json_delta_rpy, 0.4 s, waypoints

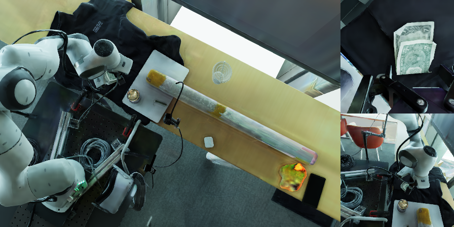R 507 64 23, -1 1 -100, 57 82 0, 89. Camera 289 -334 1480, 12 6 -99, 49 -87 1

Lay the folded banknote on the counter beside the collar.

{"arm": {"position": {"x": 2.3, "y": -2.6, "z": -11.9}, "rotation": {"roll": -0.5, "pitch": -0.5, "yaw": 0.2}}}
